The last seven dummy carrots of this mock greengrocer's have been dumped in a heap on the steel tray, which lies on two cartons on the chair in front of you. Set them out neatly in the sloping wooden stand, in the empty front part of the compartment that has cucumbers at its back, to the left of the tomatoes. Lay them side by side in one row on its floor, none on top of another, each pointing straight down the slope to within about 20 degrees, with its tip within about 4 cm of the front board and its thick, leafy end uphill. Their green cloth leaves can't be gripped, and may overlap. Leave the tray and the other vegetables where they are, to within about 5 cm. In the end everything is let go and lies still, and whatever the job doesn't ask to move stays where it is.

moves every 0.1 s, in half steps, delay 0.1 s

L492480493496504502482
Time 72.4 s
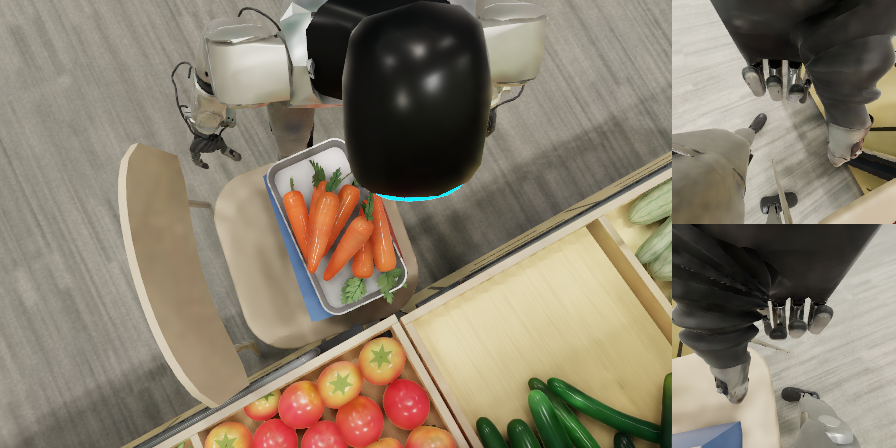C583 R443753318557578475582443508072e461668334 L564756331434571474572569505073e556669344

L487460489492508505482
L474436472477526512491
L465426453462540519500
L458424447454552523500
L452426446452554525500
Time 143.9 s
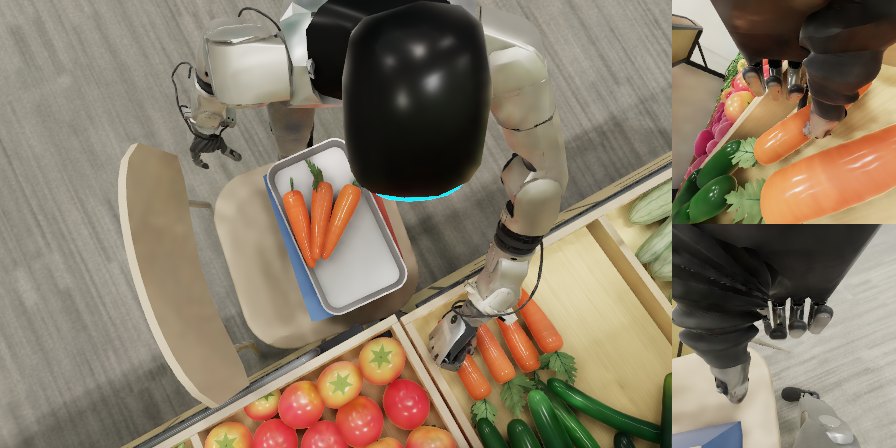C583 R443753318557578475582443508072e461668334 L553725221544566439413516454026e564663284

L508504501
L506502500
L506502500
L506504500
L510504501
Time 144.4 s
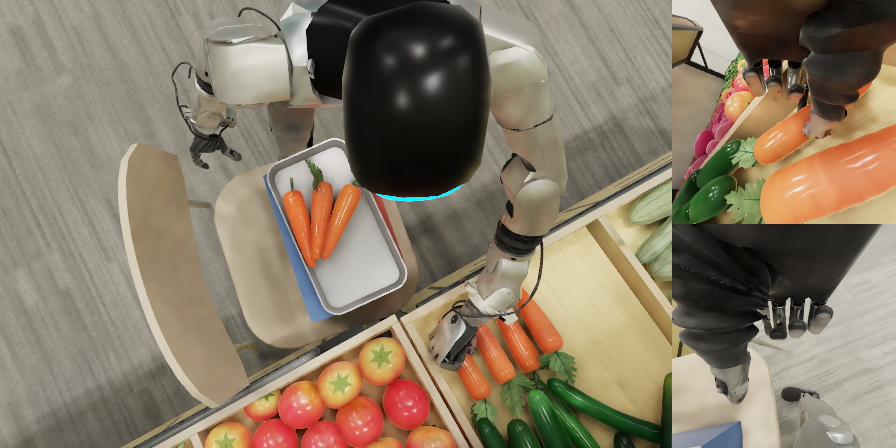C583 R443753318557578475582443508072e461668334 L553725221544566439412516454026e564664284

L502500498500498498514
L494496496500500500509
L494496498500500500515
L492496495500500502512
L496488494498500500508
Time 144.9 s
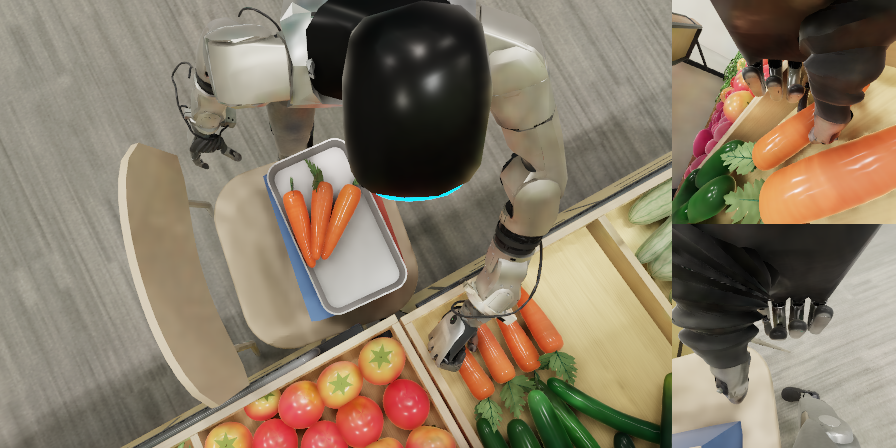C583 R443753318557578475582443508072e461668334 L553726221544566440413516454037e564663283

L500480494
L498458496
L494442498
L516434521504502504506
L533436547509504509506
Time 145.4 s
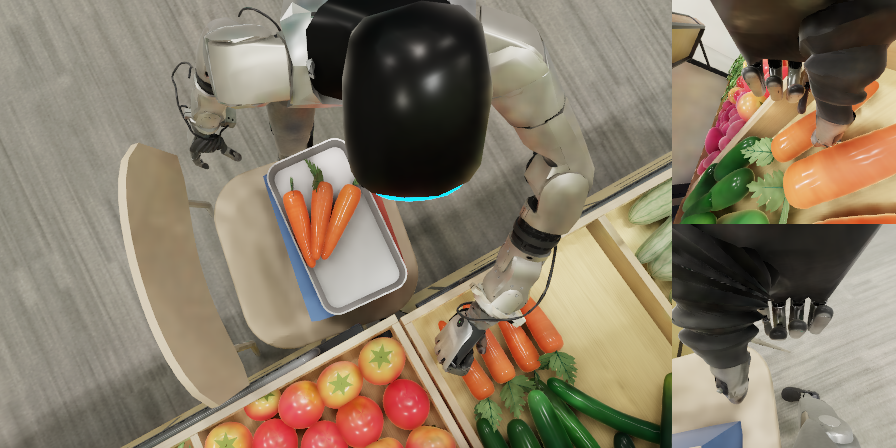C583 R443753318557578475582443508072e461668334 L555718221545566440413517453042e572658285

L563452575513504513500
L570468587515506517500
L580494592515506519500
L586508588513504517500
L570524563507502513500
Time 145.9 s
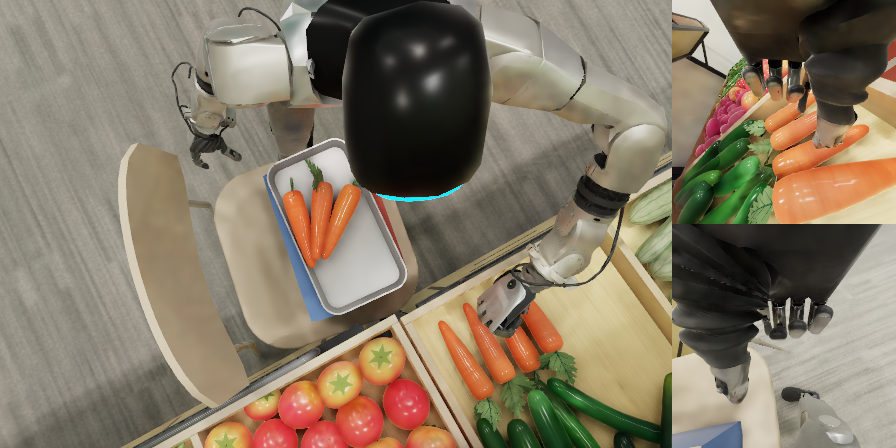C583 R443753318557578475582443508072e461668334 L571713239537577448410515458044e587647296

L559528540502500506500
L537520519
L525510510
L516502503
L512502503
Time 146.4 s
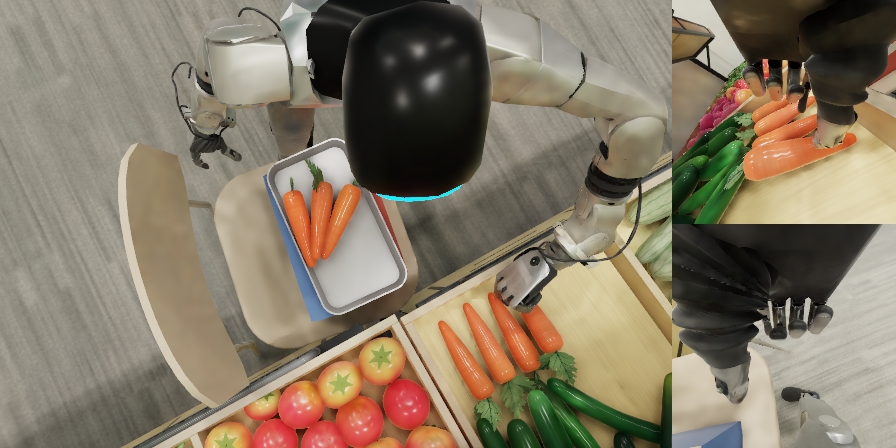C583 R443753318557578475582443508072e461668334 L579716246531580449409511460044e588648299

L510502503
L510502503
L510502503
L508500501
L506500500
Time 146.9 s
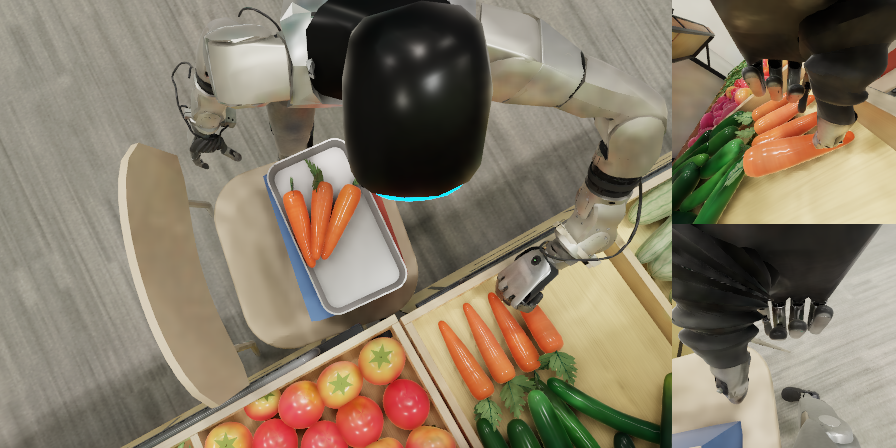C583 R443753318557578475582443508072e461668334 L580717247532580449409511460044e588648299

hold
hold
L502506504
L503514508500498498500
L504512506
L502514502
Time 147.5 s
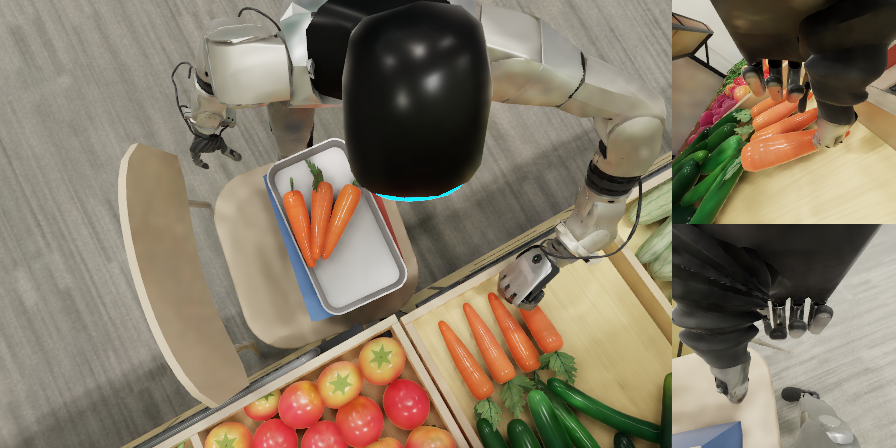C583 R443753318557578475582443508072e461668334 L581718247534579449410512459044e588649300

L504518500
L500518502
L504516500
L504518498
L504516498
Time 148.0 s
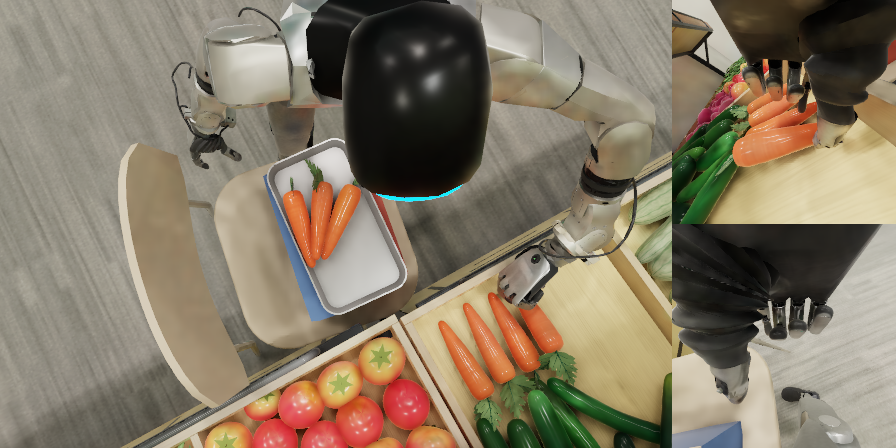C583 R443753318557578475582443508072e461668334 L581721247534579450410512458044e586652299

L506514494
L507514492
L502516494
L506516494
L507516492
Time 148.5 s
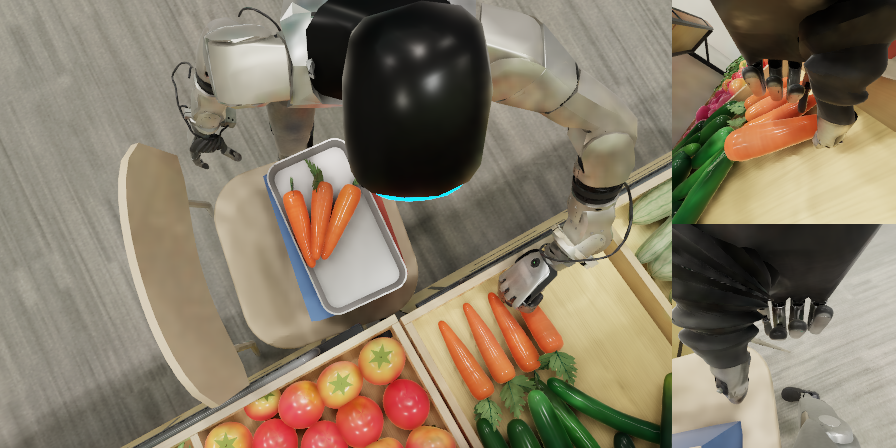C583 R443753318557578475582443508072e461668334 L583724246534579449410511458044e583656297

L504514494
L506512498
L506510498
L502508498504502500465
L502506500504502498465
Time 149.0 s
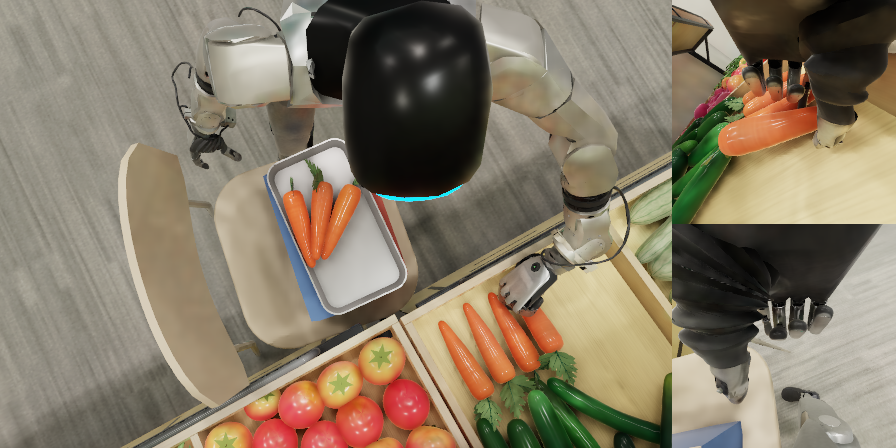C583 R443753318557578475582443508072e461668334 L584727244534579449410511457038e579660294

L502502502502502498483
L496502502502504500491
L494502502502504500491
L496502502502502500491
L496502502
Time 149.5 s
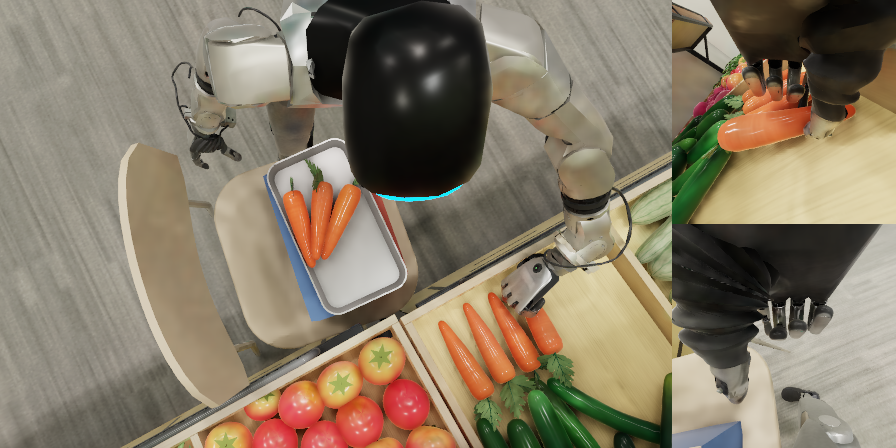C583 R443753318557578475582443508072e461668334 L584727244534580450410512457023e578660294

hold
hold
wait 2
L500496502507490488490
L500492504512480477490
L488490503516474471490
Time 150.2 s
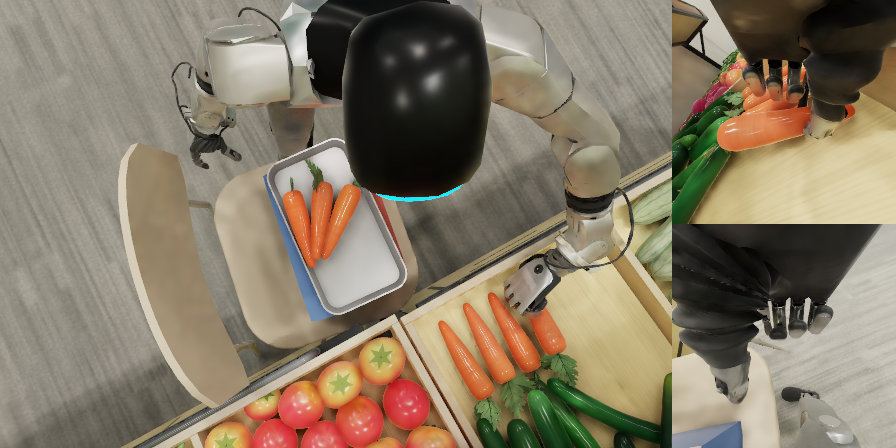C583 R443753318557578475582443508072e461668334 L587726244541578453413518454023e580658294

L476492500516472473490
L488492497518470471490
L496492496518470471490
L498496496518470475490
L502500496520472477490
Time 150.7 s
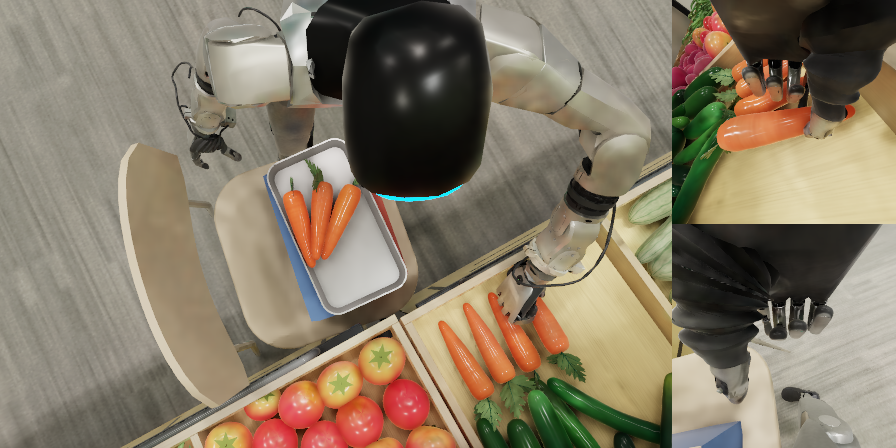C583 R443753318557578475582443508072e461668334 L586725245567570475431545442023e585651294

L500506494521476484490
L502510494521478487490
L506512494519482493490
L509510493514484497490
L500500500500500500490
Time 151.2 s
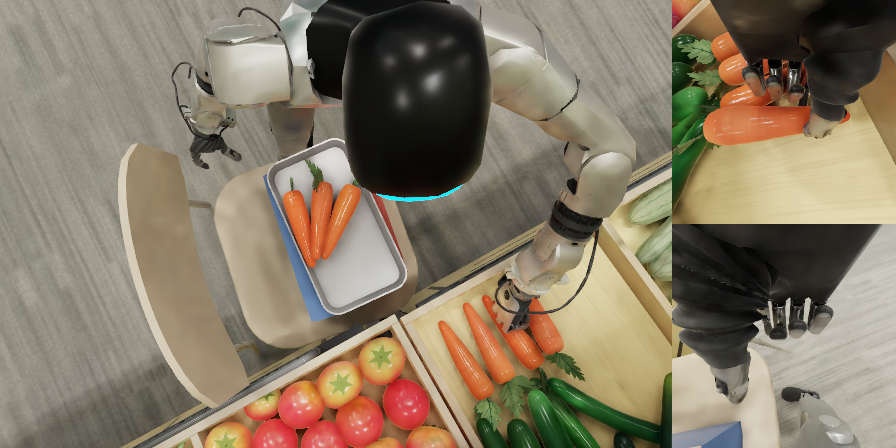C583 R443753318557578475582443508072e461668334 L585727244576565496445561444022e581653289

L500500500500500500490
L498498498
hold
hold
hold
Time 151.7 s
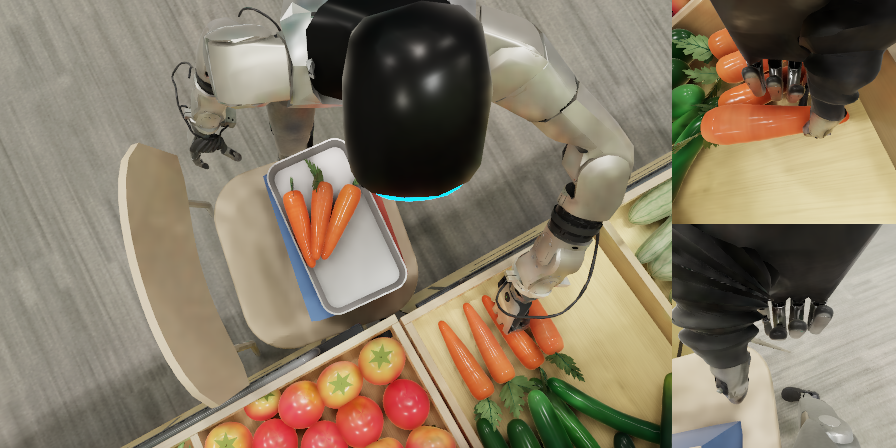C583 R443753318557578475582443508072e461668334 L585727244576565497445562444022e580653288

L500494500504488506490
L502490502505476510490
L504490502507468513490
L506490498505468512490
L506492494503472510490
L502496494503478510490
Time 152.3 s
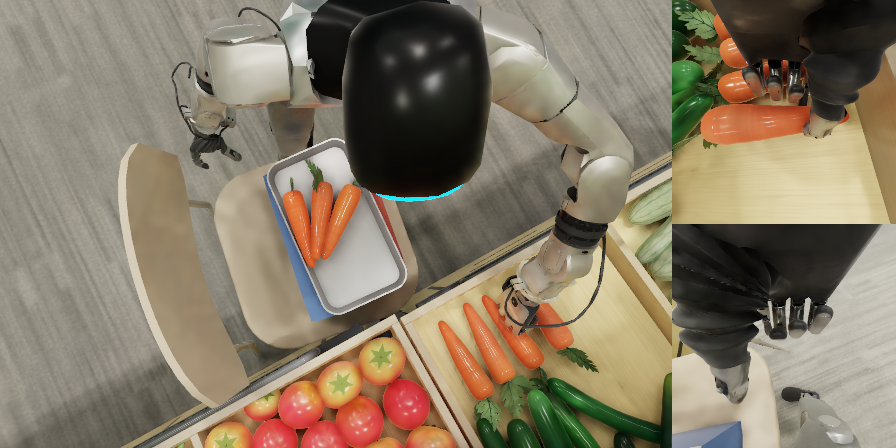C583 R443753318557578475582443508072e461668334 L587726246572568513451563440022e579652287

L500498494501484508490
L501500492500488506490
L501500492498494504490
L500500494
L500498494
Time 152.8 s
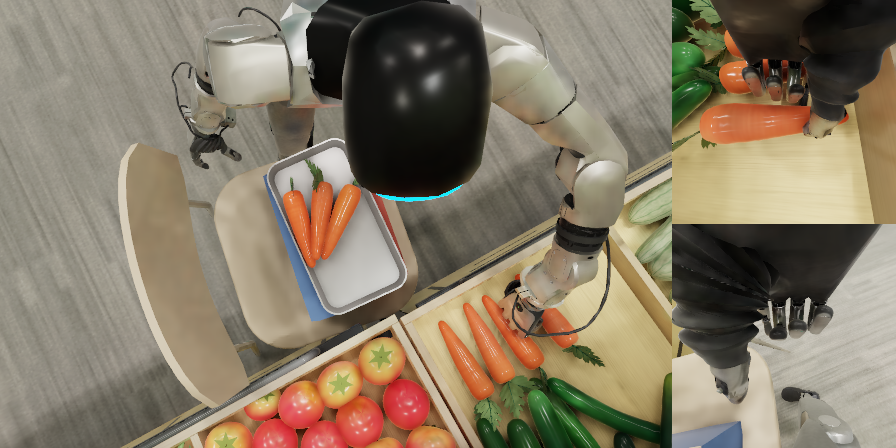C583 R443753318557578475582443508072e461668334 L587726246568570521454563438022e578653285

L501498492
L501498492
L500498494
L501498492
L501498492
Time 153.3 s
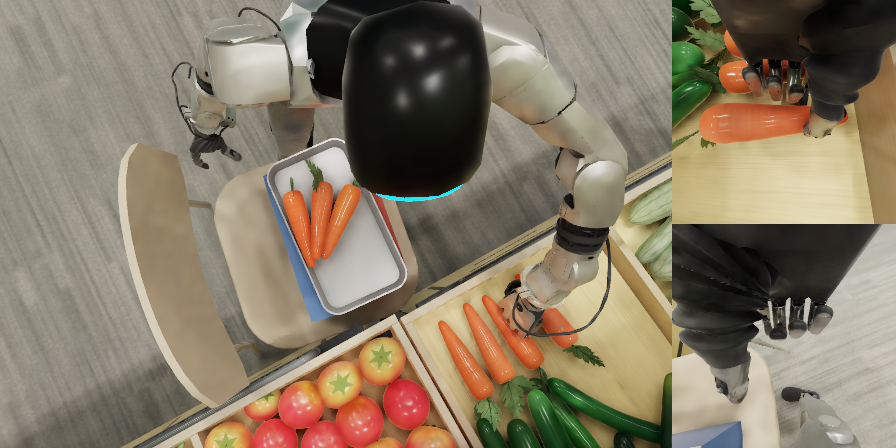C583 R443753318557578475582443508072e461668334 L587726246568570521454563438022e578653285

L500496496498498502514
L498494500500498502508
L496490500500498502516
L496488500500498502512
L492482495498500502507
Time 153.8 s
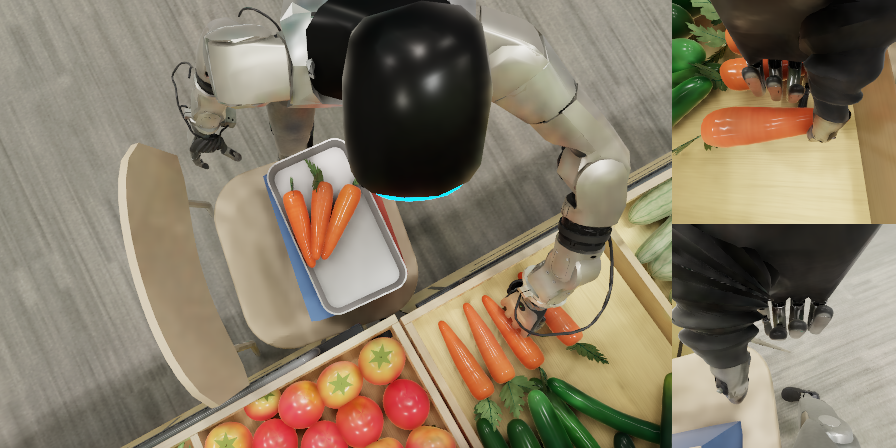C583 R443753318557578475582443508072e461668334 L588726247568569522455564438032e579652286

L494478496
L494458494
L492442493
L489454491496500506500
L483476489496500506500
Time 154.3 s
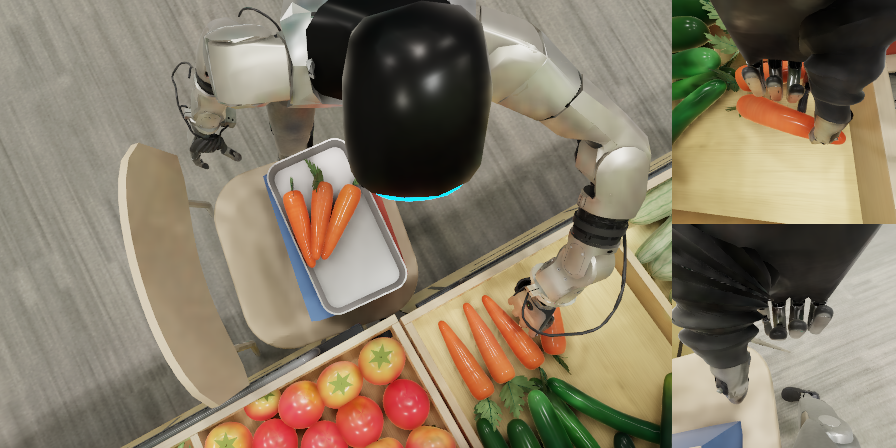C583 R443753318557578475582443508072e461668334 L589719248569568523456565438035e583648288

L485492489496500506500
L493494489
L493494489
L493494489
L495494492
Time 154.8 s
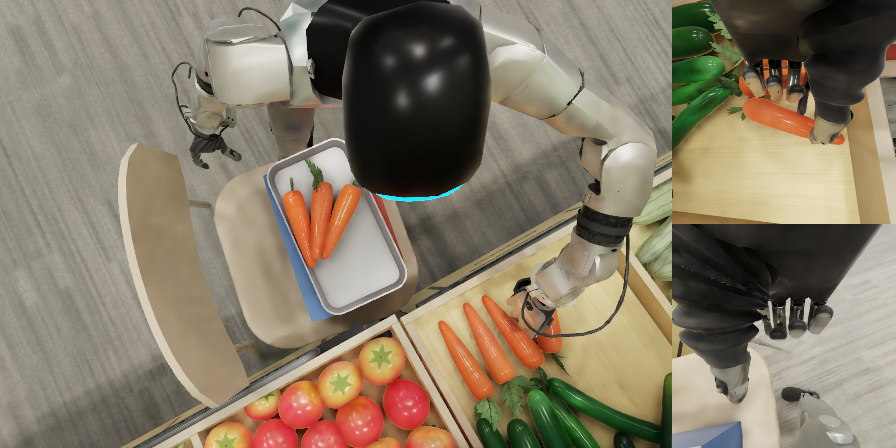C583 R443753318557578475582443508072e461668334 L587717248568570522455564438035e583647288

L496496494
L498498496
hold
hold
hold
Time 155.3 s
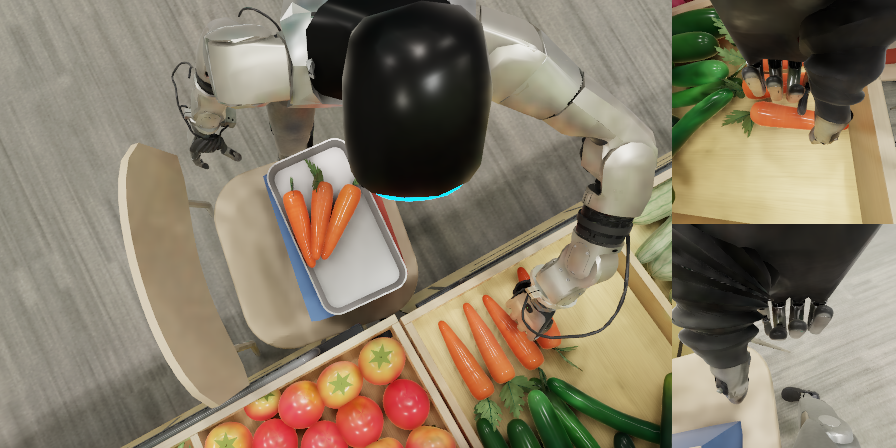C583 R443753318557578475582443508072e461668334 L587717247568571521454563437035e584646288

hold
L500492502
L500484504
L495464510
L489448513
L456452527504508506500
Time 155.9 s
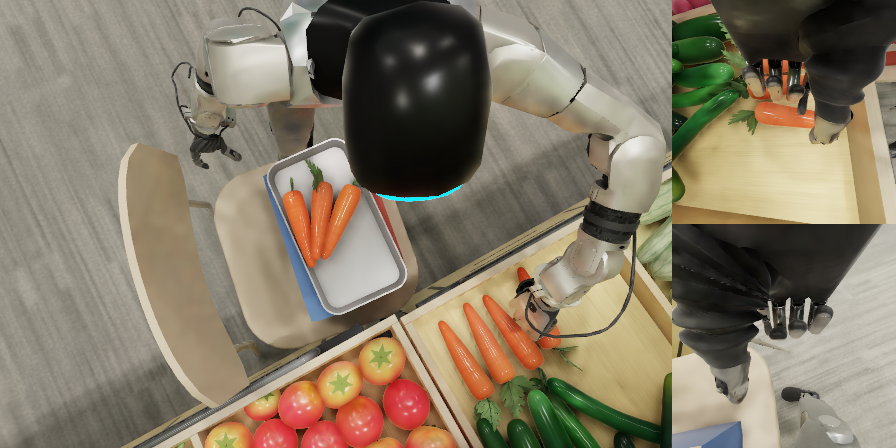C583 R443753318557578475582443508072e461668334 L587713247568570521455563437035e585644290

L423468536507516515500
L392486548510524523500
L382494556512526525500
L375500559512528527523
L375504559510528527523
